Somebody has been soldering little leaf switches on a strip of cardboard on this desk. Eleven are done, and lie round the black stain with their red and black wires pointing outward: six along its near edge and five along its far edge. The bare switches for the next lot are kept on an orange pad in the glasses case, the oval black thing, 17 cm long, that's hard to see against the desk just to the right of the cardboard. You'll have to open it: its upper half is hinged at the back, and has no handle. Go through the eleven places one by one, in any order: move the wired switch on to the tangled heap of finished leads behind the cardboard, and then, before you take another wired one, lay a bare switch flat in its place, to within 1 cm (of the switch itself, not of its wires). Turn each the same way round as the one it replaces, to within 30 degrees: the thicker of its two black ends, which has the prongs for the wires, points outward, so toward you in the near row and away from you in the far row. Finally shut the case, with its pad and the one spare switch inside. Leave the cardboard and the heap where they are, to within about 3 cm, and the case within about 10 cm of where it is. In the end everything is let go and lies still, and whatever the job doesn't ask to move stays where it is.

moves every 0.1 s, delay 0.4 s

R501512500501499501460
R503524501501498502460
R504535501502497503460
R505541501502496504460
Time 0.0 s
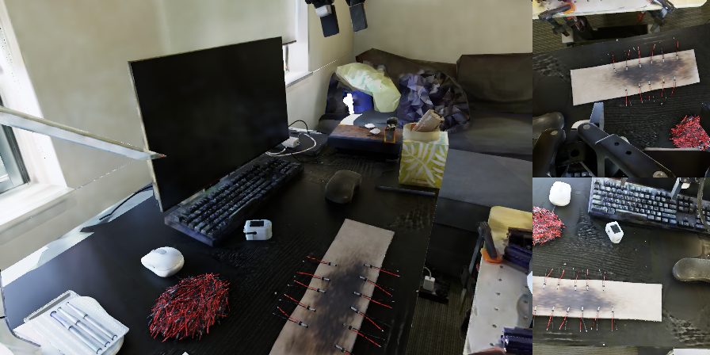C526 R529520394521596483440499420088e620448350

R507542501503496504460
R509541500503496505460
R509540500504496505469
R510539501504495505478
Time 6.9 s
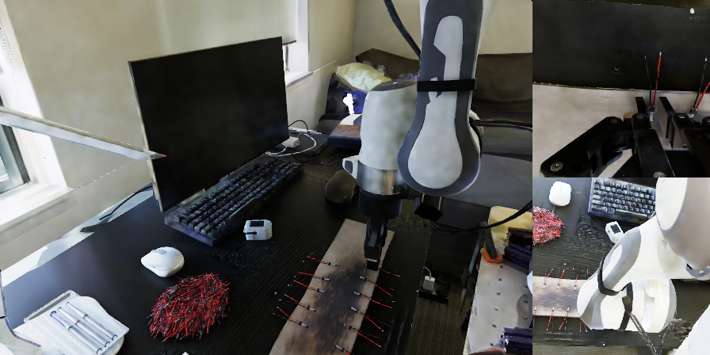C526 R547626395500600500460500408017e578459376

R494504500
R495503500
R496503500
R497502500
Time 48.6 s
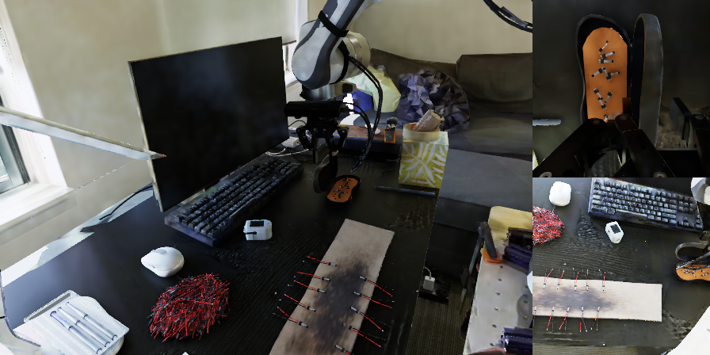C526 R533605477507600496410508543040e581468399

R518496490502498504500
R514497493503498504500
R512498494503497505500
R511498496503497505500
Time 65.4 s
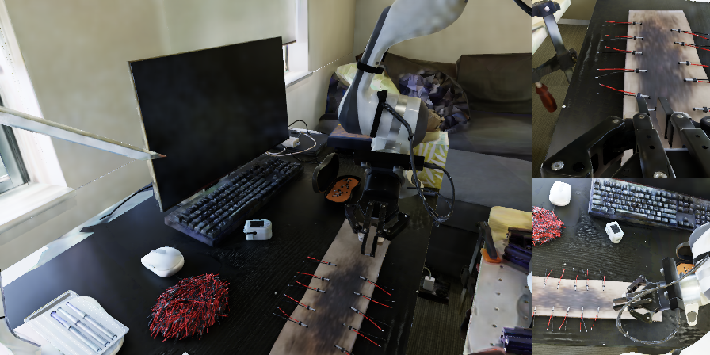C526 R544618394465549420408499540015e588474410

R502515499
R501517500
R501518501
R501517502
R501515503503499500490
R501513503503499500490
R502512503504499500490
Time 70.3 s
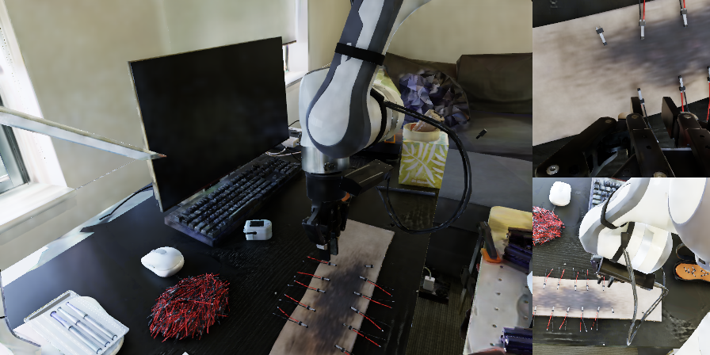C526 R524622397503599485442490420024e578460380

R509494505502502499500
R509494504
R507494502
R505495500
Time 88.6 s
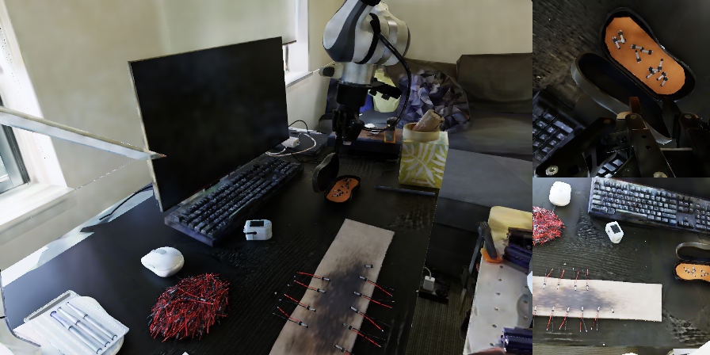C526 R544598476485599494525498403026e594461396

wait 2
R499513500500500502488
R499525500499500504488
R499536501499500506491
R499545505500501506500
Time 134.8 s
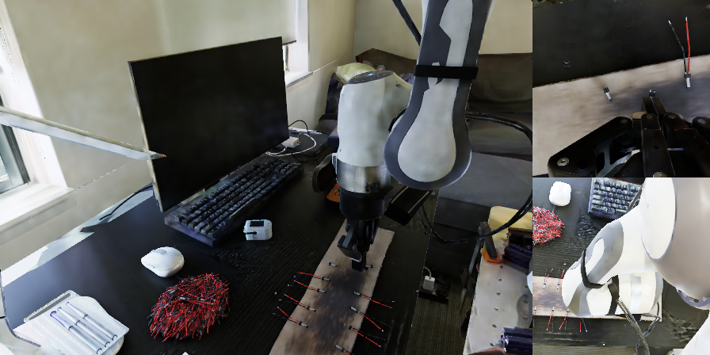C526 R538621388503600499439501421003e581456369

R501496501
R500497500
hold
hold
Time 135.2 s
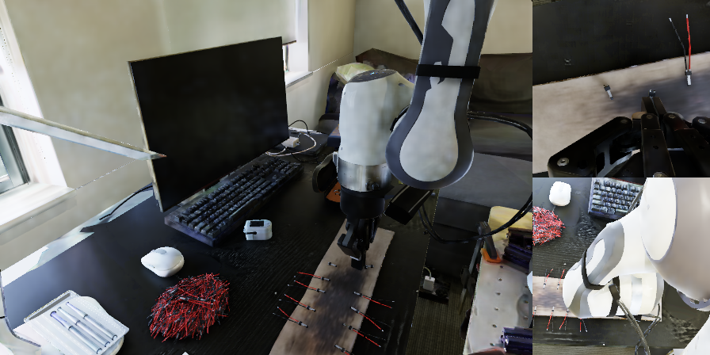C526 R537620388501600500439500421003e582455369

hold
hold
hold
hold
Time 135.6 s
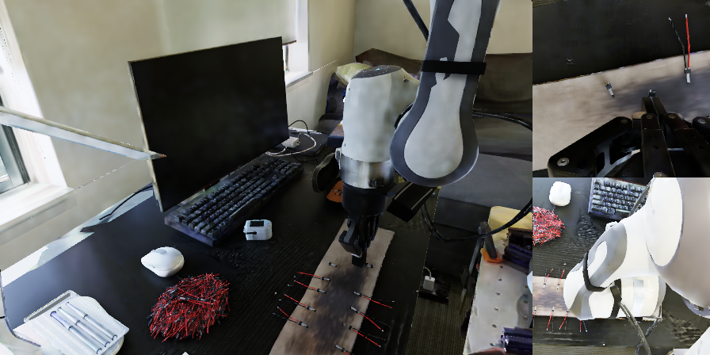C526 R538619388500600500438500421003e583455369

hold
hold
hold
R500506500
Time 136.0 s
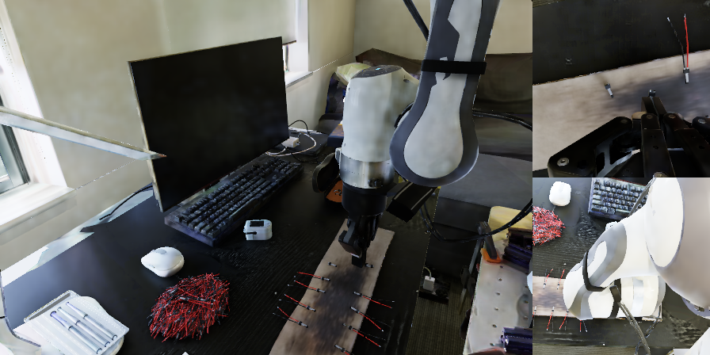C526 R537619388500600500438500421003e583455369

R500510500
R500514500
R500517500
R499517500
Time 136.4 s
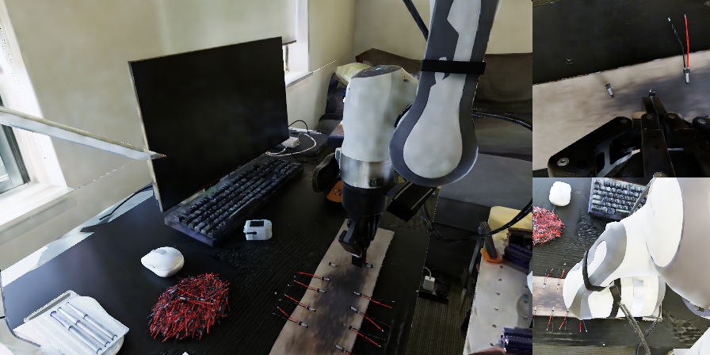C526 R538619388500600500439500421003e583455369

R498517501
R496515501
R495512502
R495510502
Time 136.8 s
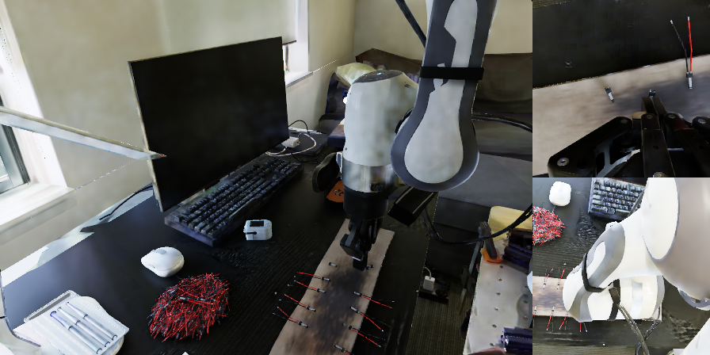C526 R539622388500600500439500421003e580456370

R495508502
R495506502
R495505502
R495505502
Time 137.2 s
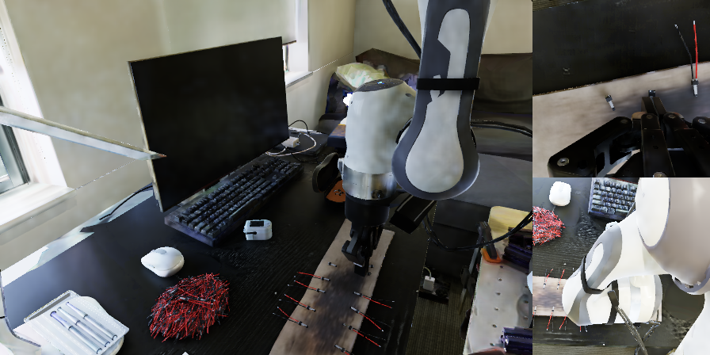C526 R539625388500600500439500421003e577458371

R495505502
R496504502
R497503501
R498502501500500499514
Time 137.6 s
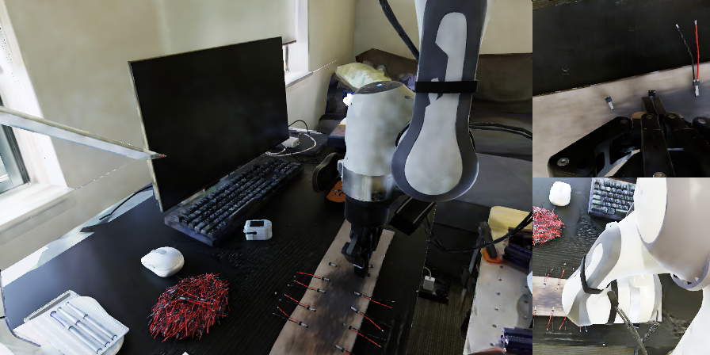C526 R539625388500600500439500421003e576458372

R499501500500500500514
R500500500500500500512
hold
R501494500
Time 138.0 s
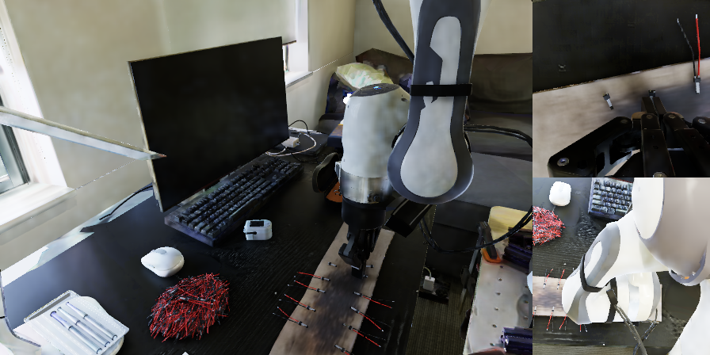C526 R538626388500600500439500421004e575459372

R501490500
R500483497
R499477495
R497477486500495499500
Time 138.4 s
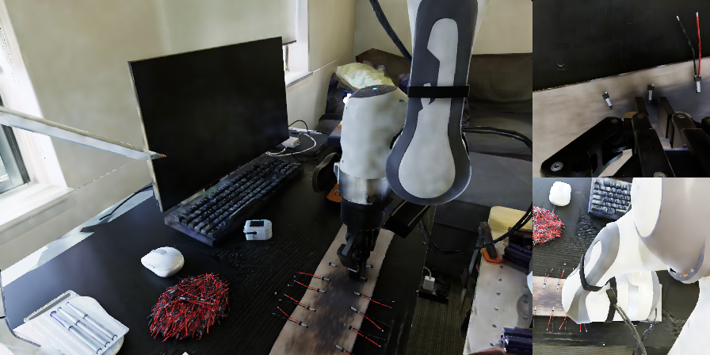C526 R537626388500600500439500421016e575459372

R497480480500492498500
R498484476500490498500
R502489482500492498500
R505491486500493498500
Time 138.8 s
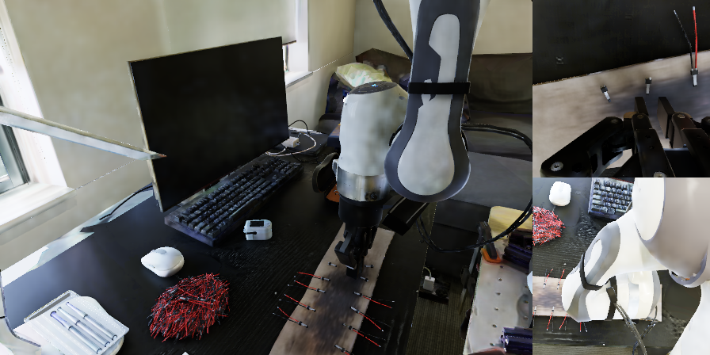C526 R535624388499600500439499421016e576458371

R506492490500493498500
R506492490500493498500
R506491490500493498500
R505491489500493498500
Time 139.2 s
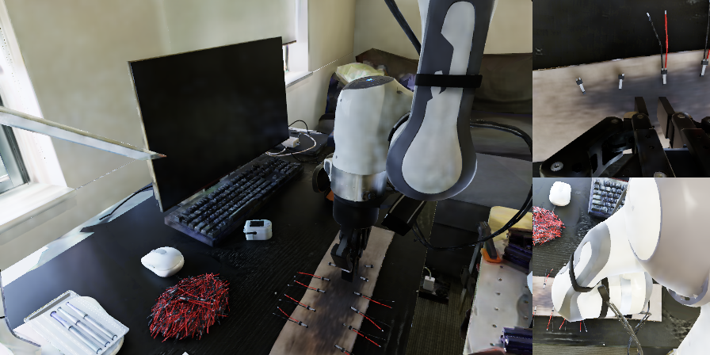C526 R532622382499600500446499416016e578457367

R505491488500493498500
R505491489500493498500
R506492491500495498500
R507492494500497498500
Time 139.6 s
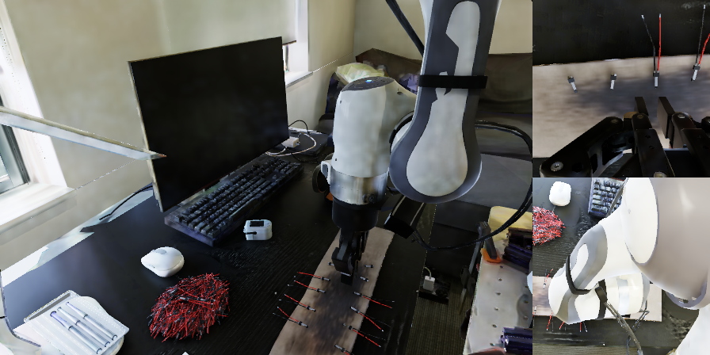C526 R531622380499600500451499413016e578457367

R507492496500498498500
R508492497500498498500
R508492497500498498500
R508492497500498498500
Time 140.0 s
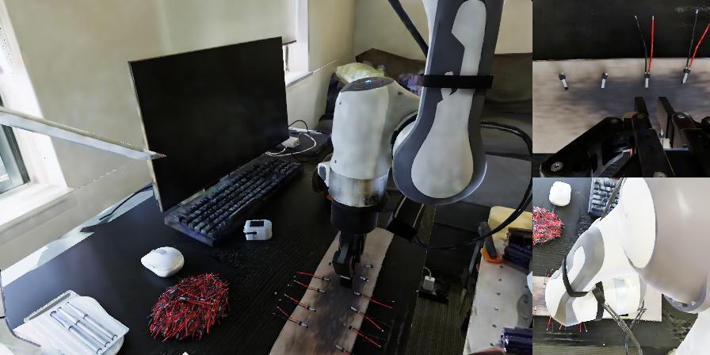C526 R531621378498600500454499411016e578456366

R507493498
R505494499
R504497499
R502499500
hold
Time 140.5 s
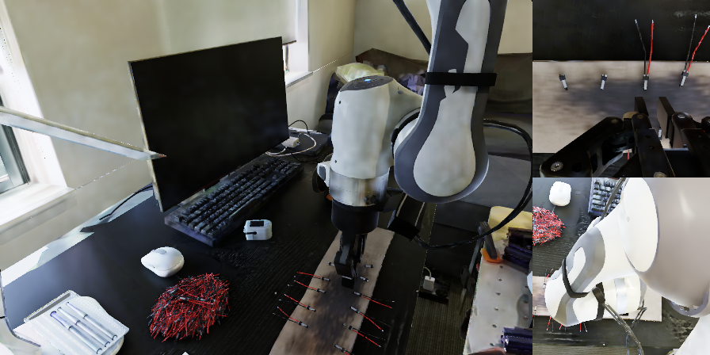C526 R532620378500600500456500410016e579456365

hold
R499502501
R499502501
R499502501
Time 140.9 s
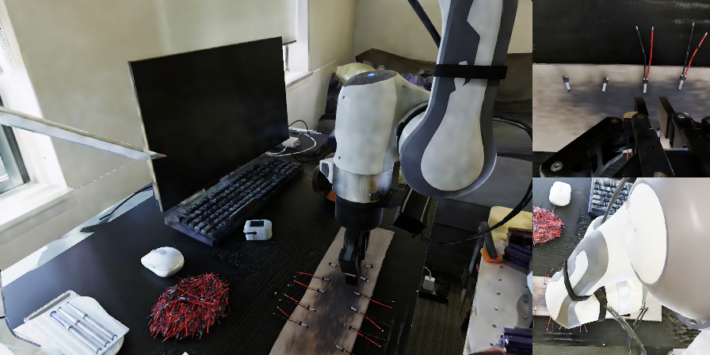C526 R533619377500600500457500410016e582455365

R499502500
R499502500
R499502500
R499502500
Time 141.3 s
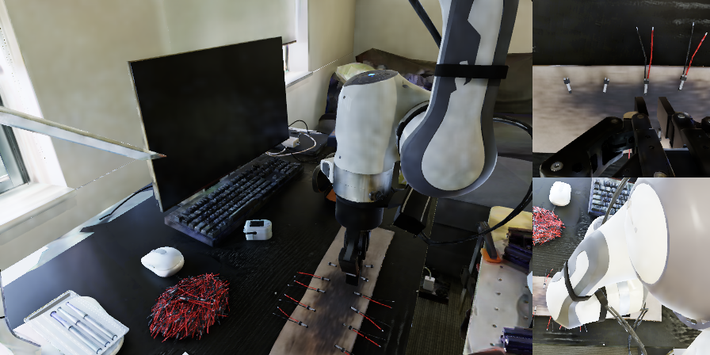C526 R533619378500600500456500410016e582455365

R505508497500501500513
R511514494500501500513
R511517494500501500496
R507518496500500501489
R502517498501500501487
R499515500501500502495
R497512501
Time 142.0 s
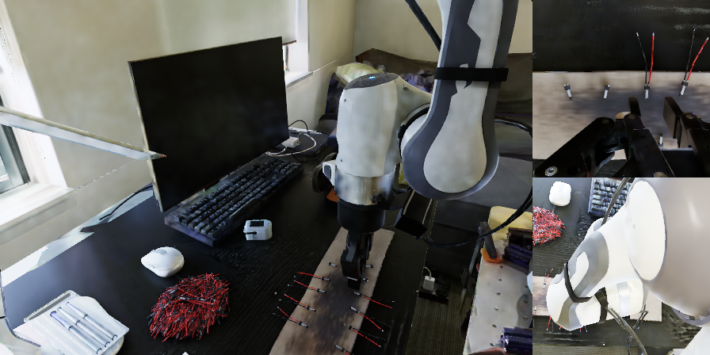C526 R535621376502600500455500411030e580456365

R495510501
R494507502
R493505503
R493504503
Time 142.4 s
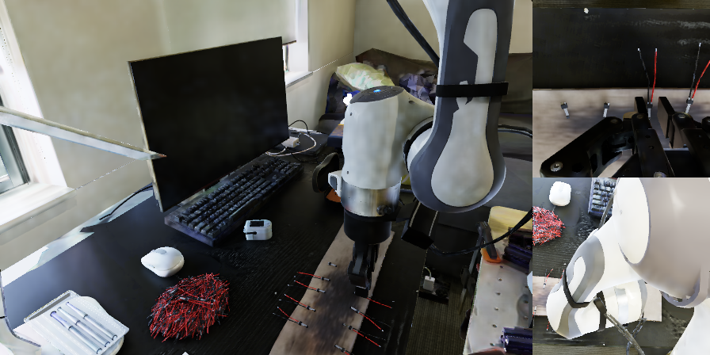C526 R537625375502600499455500411017e576458366

R493503503
R494502502
R494502502
R495502502
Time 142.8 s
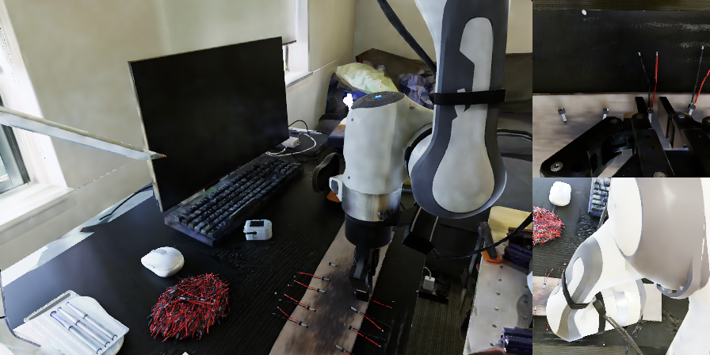C526 R537626375502600499455500411017e574459366

R497502501
R498501501500500500483
R499500500500500500483
R500500500500500500486
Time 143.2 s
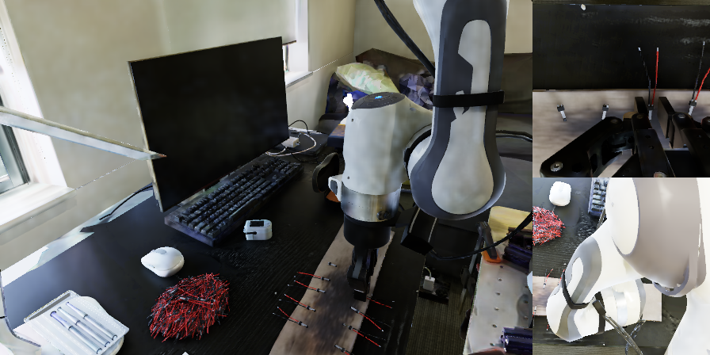C526 R536627376501600500455500411017e573459366

R500500499500500500495
hold
R500500499500500500495
R501497499
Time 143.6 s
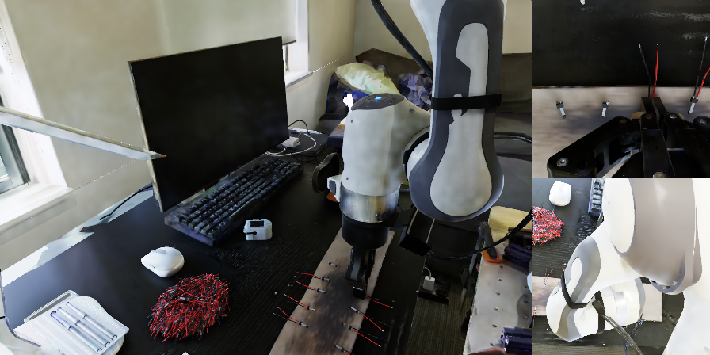C526 R536627376500600500455500411004e573459366

R501494500
R501486500
R501478500
R497471502
R496467502
R499472502
R502479501
R506486500
R508491499
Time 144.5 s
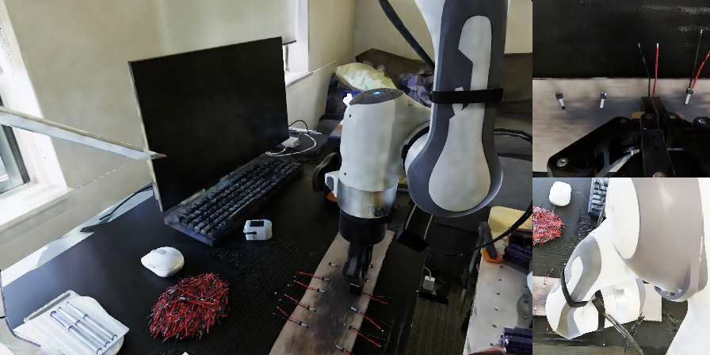C526 R533623377499600501455500411004e576458365

R509492499
R508493499
R506494500
R504496500
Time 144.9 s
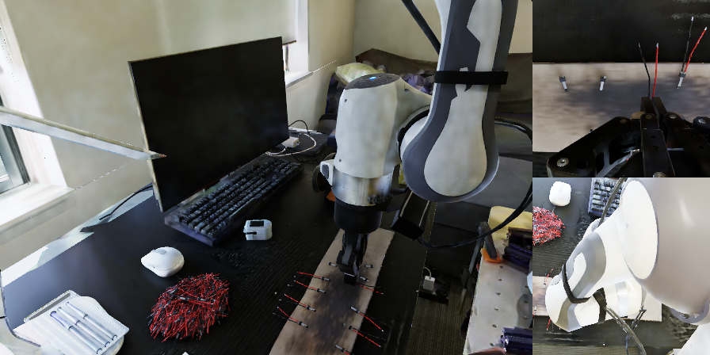C526 R532620377499600501455500411004e581455364

R502498500
hold
hold
R499502500
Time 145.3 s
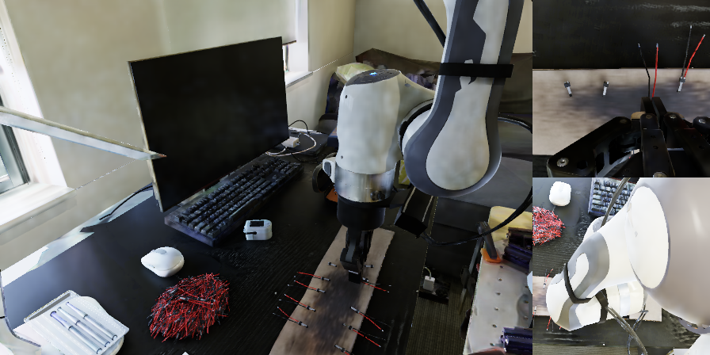C526 R534618377500600500455500411004e583454364

R499502500
R498502500
R498502500
R498502500
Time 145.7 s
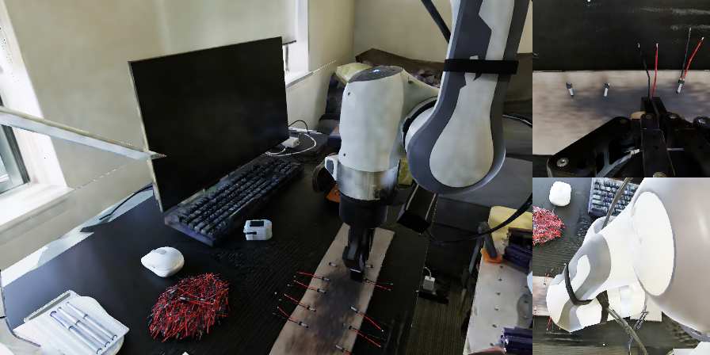C526 R534618377500600500455500411004e584453364

R498502500
R498502500
R486500500
R474499501
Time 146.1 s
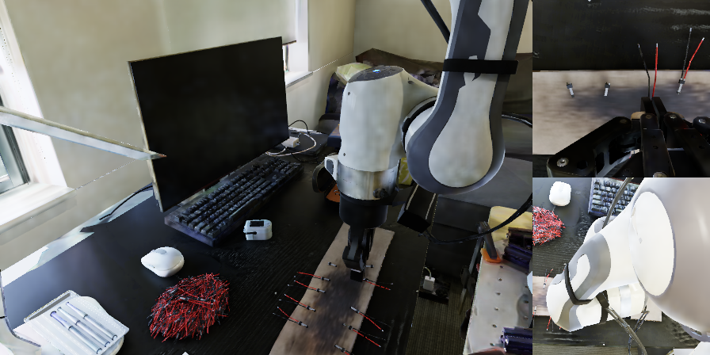C526 R534618377500600500455500411004e584454364

R463498501500499500495
R457499501
R455500501500499500495
R455501500
R455501500500499500495
R455502500
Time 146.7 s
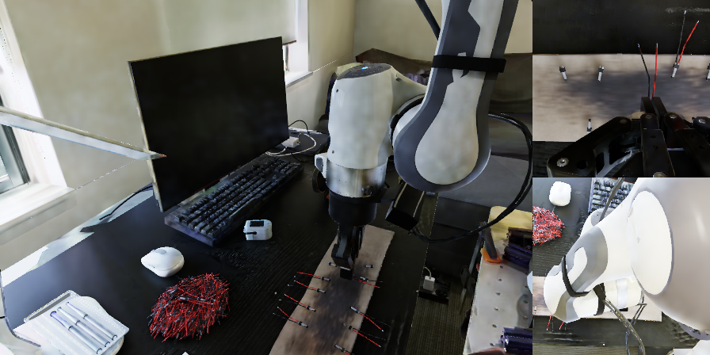C526 R527616377499600501456500410004e583454364

R455502501500500500495
R455502501501500500495
R455503501
R455504501501500500495
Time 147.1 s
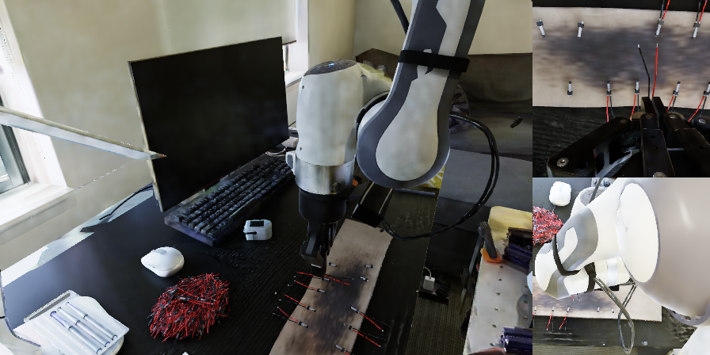C526 R514615378498600501458500409004e579456364

R455505502
R455506503
R455507504501501499495
R455508504
